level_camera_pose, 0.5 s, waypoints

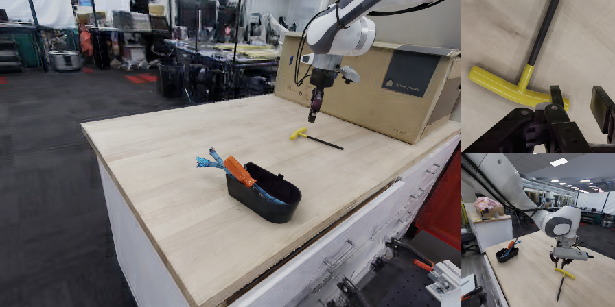R 312 293 849, 0 100 0, -28 0 -96, 31. Camera 393, 4 48 88, 100 -8 0
R578573462500600500472500404031

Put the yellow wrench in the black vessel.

R583590473501600501440501420041
